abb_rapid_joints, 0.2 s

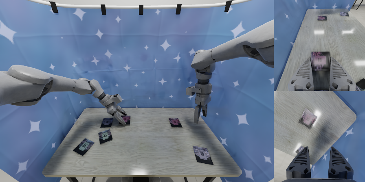R joints 44 -28 -149 -65 74 -67 53, 357 -396 114, -20 -14 -97, 56 -83 0, 97. L joints -19 36 127 -57 -59 -6 -56, 443 114 26, 0 -56 -83, -100 0 0, 84. Base. Camera -120 23 597, 87 -1 -50, -1 -100 0
T_ROB_R: MoveAbsJ [44.3,-28.4,-148.7,-64.7,73.8,-66.9,52.7], vmax, fine, tool0;
T_ROB_R: g_MoveTo 97.0;
T_ROB_L: MoveAbsJ [-19.3,35.7,127.1,-57.3,-58.7,-5.8,-56.1], vmax, fine, tool0;
T_ROB_L: g_MoveTo 83.7;
Set_base [0.0,0.0,0.0];

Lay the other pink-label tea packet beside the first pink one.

T_ROB_R: g_MoveTo 97.9;
T_ROB_L: MoveAbsJ [-22.9,35.2,127.1,-64.1,-60.0,0.0,-52.8], vmax, fine, tool0;
T_ROB_L: g_MoveTo 81.7;
